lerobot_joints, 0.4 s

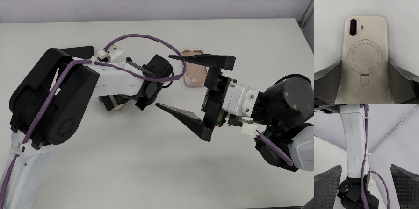R joints 33 70 25 69 -47 -27, 226 -25 303, 12 95 29, 67 -29 68, 88. L joints -39 133 90 -31 -62 -73, 440 119 21, 65 61 -45, 68 -73 -1, 75. Camera -108 24 707, 58 -5 -81, -5 -100 2
{"right_j1.pos": 33.5, "right_j2.pos": 70.3, "right_j3.pos": 25.0, "right_j4.pos": 68.9, "right_j5.pos": -47.3, "right_j6.pos": -27.5, "right_grip.pos": 99, "left_j1.pos": -39.4, "left_j2.pos": 132.7, "left_j3.pos": 89.6, "left_j4.pos": -31.1, "left_j5.pos": -61.7, "left_j6.pos": -73.0, "left_grip.pos": 85}

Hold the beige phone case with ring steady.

{"right_j1.pos": 33.5, "right_j2.pos": 70.3, "right_j3.pos": 25.0, "right_j4.pos": 68.9, "right_j5.pos": -47.3, "right_j6.pos": -27.5, "right_grip.pos": 100, "left_j1.pos": -35.1, "left_j2.pos": 114.8, "left_j3.pos": 86.5, "left_j4.pos": -36.9, "left_j5.pos": -38.5, "left_j6.pos": -69.1, "left_grip.pos": 70}
